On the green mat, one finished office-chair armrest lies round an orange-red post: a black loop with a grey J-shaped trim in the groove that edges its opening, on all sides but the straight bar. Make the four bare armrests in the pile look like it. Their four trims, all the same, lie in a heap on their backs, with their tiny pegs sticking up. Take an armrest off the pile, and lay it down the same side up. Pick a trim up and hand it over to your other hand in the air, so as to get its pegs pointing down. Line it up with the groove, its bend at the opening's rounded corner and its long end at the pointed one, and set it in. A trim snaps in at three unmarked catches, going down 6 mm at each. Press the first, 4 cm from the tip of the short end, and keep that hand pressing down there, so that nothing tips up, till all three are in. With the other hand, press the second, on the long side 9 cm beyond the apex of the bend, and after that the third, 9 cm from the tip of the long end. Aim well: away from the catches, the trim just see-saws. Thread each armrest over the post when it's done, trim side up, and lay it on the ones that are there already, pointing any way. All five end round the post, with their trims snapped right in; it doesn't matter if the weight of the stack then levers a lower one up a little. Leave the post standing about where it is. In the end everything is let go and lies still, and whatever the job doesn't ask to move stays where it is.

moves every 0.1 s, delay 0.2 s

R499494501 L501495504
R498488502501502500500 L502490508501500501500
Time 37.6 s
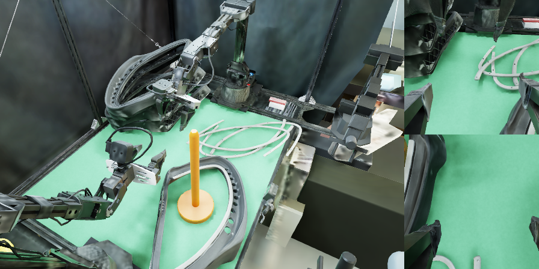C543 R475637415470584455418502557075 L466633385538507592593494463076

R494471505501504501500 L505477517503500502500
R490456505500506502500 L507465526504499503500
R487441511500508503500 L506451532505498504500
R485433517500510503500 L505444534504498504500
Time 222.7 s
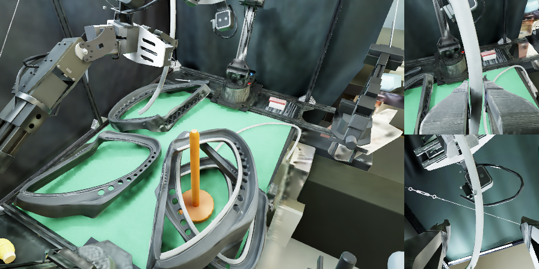C543 R496535413456503410583462458059 L484557391557527577579507439011

R494511510496502486500 L484539495487501510490
R494510510495502486500 L483540496487501510490
R493512510495503485500 L481543495486502511490
R493512509496503486500 L482539496487501510490
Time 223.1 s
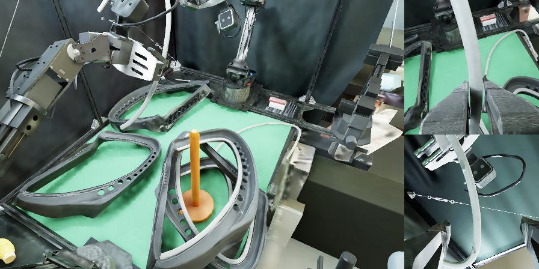C543 R495539417455505411573445460059 L478569389554545571576509436011

R492512508496503486500 L482540495487501510490
R490513507495503485500 L481544495486502511490
R490512506495503487500 L481542496486502510490
R490512506495503486500 L480542496486502510490
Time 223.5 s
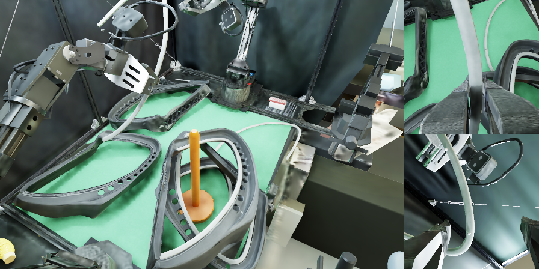C543 R492542420453508412561431461059 L472580386549560563573511433011

R489512505494503485500 L479545495485502510490
R489511505494504486500 L480541494486502509490
R489512504495504486500 L479541494487502509490
R489513504495503485500 L478543494486502510490
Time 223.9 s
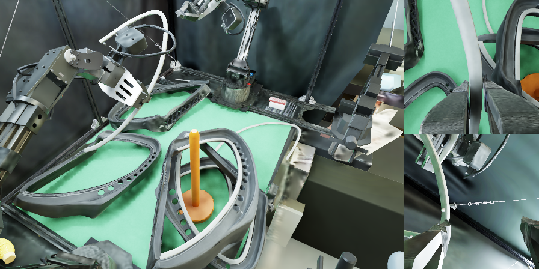C543 R489545421451510413549421463059 L466590385543572554570510430011

R489512504495503486500 L478542494486502510490
R488513504494504485500 L478541494486502510490
R488514504494504485500 L477542493485502510490
R488515503495504485500 L478541493486502509490
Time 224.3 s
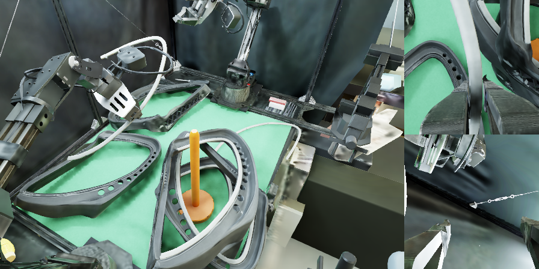C543 R486548423450512415534412467059 L459602383535583543566510426011

R487514503494504485500 L477542491486502509490
R487515503494504485500 L476543491485502509490
R487516502495504485500 L477541491486502509490
R487516502494504485500 L476540491486502509490
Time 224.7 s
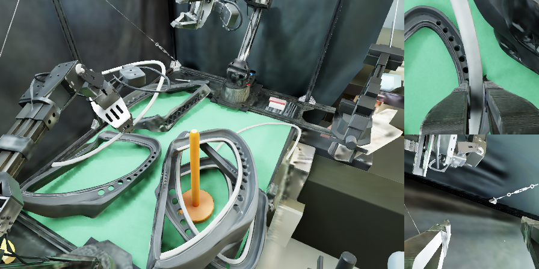C543 R482551425448515416518406472059 L451614381526592530563507422011

R486517502494505484500 L477541490485503509490
R486517502494505485500 L477540490486502509490
R486516503494504486500 L476540489486502509490
R486517503494504485500 L476541489485503509490
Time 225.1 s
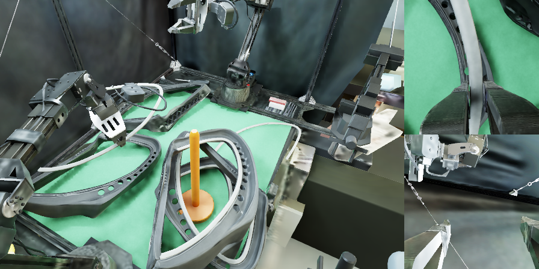C543 R479555426446517417501402479059 L444626379516597516559503419011

R486515503494505485500 L476540489486502509490
R486517503494505484500 L476539488486502508490
R486517503493505484500 L477541488486502508490
R487516503493505485500 L480536489488501507490
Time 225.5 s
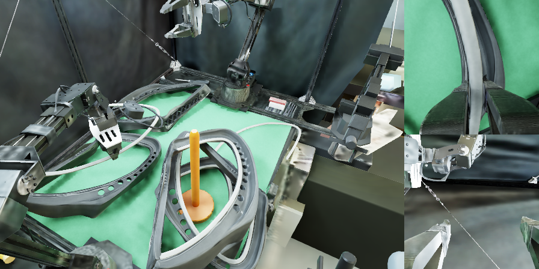C543 R474559427445521419483402487059 L435639377504600500555497416011

R486518503492505483500 L483535489490501506490
R484520504491506481500 L484536489491501506490
R482522506490507479500 L488531490493501504490
R483522506490507479500 L493524490495500502490
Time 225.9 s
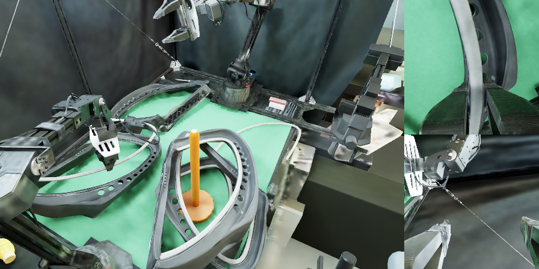C543 R469564429445523420464407497059 L430650376496600491553494415011

R483523506490508479500 L496515491496499500490
R484522506490508479500 L497510491497499500490
R484522506490507479500 L498506492497499500490
R484522506489507479500 L498505492497499500490
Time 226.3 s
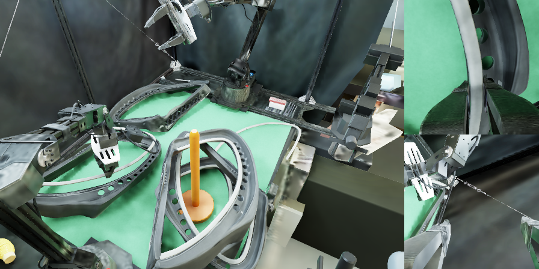C543 R464570431444527422446416510059 L429654376495599490553494415011

R484523506489508479500 L498505492497499500490
R485522506489508480500 L498505492497499500490
R485522506489508480500 L498503494
R485523507489508480500 L499502496
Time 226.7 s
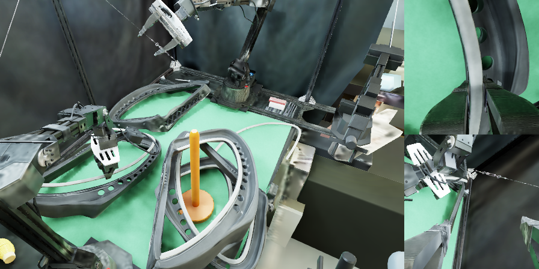C543 R459577433444531423430433524059 L429655375495599489553493415011

R485523507488509479500 L500501498
R485522507488509480500
R486522507488508480500
R485523507488508480500
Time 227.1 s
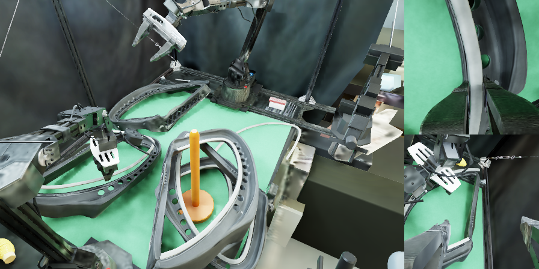C543 R454584435444534425420457541059 L429655374495599487553492416011

R486522507488509480500
R486521507488509480500
R486522507488509480500
R486522508488509481500
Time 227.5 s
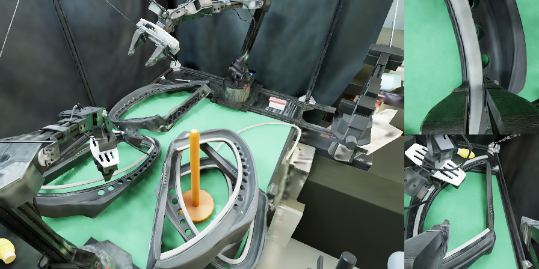C543 R449591437444536425417478551059 L429655374495599487553492416011

R491515506492506487500
R493513505492505488500
R493513504492505488500
R492514505492505488500
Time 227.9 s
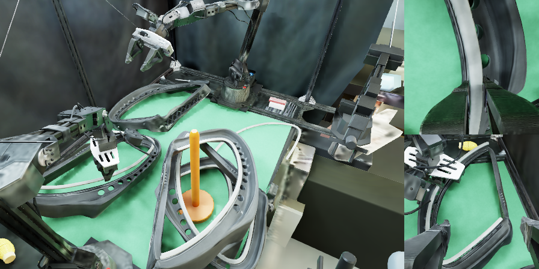C543 R446597439445538426420500560059 L429655374495599487553492416011

R494509504494504492500
R496509503495504493500
R496507503495504493500
R495509504495504492500
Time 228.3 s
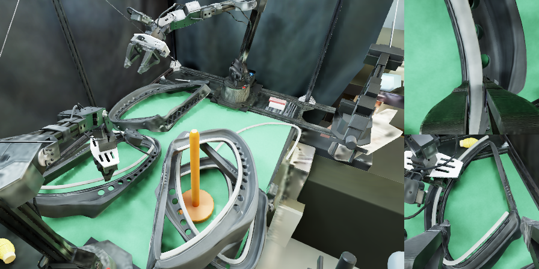C543 R444599440445538426422510562059 L429655374495599487553492416011

R494508505495504492500
R495508504496503492500
R496507503496503493500
R498503502497502496500
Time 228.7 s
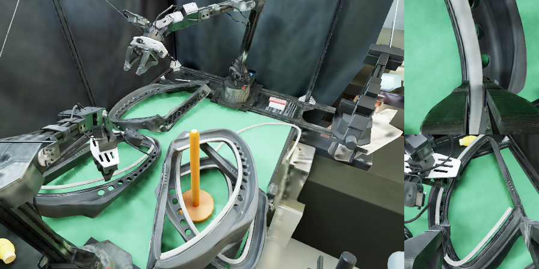C543 R442602441446540426426519564059 L429655374495599487553492416011

R498501501498501498500
hold
hold
R499499502
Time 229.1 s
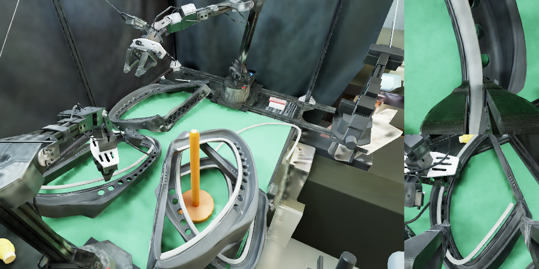C543 R442603441446540426427522565059 L429655374495599487553492416011

R499499502
R499499502
hold
hold
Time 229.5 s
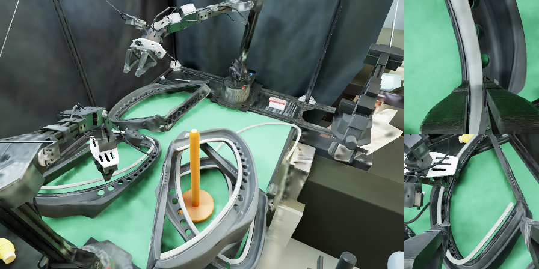C543 R441603442446540426427523565059 L429655374495599487553492416011

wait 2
L500502500
L499503500
L499506500499499500490
L498508500
L498510499498499501490
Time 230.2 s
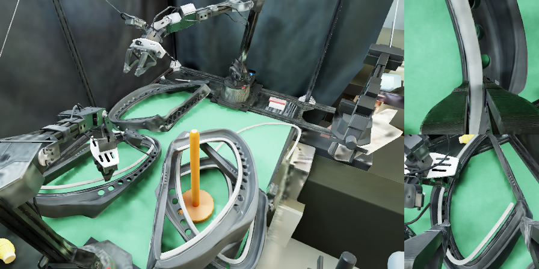C543 R442603442446540426428523565059 L428656374495599487553492416011

L498510499
L498509499
L499508499
L499506499
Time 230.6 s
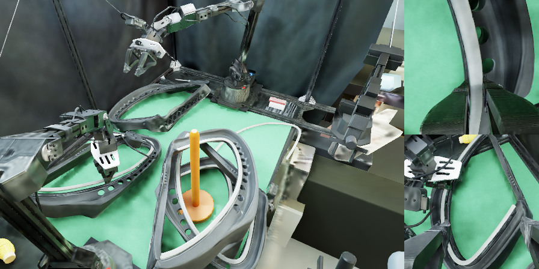C543 R442603442446540426428523565059 L428659374495599486554491416011

L499505499
L500504499
L500503498
L500502498
